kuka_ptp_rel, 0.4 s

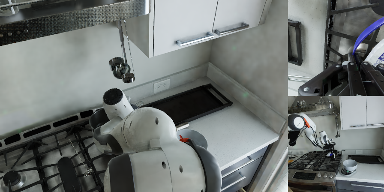R joints -8 24 18 -109 -29 151 -6, 705 102 188, 37 -7 -93, -54 79 -28, 6. Camera -50 46 1035, 76 -3 -64, -4 -100 0

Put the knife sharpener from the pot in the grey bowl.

PTP_REL {A1 -5.94, A2 -1.23, A3 1.84, A4 -2.17, A5 4.84, A6 0.74, A7 -6.73}
GRIP(0.0)
